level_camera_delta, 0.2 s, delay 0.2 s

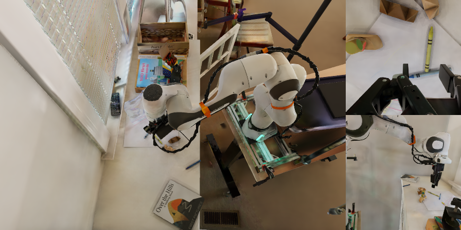R -77 995 438, -1 100 2, -75 1 -66, 47. Camera 1080, 0 89 46, 100 0 0

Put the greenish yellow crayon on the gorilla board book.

R493507481497502499499
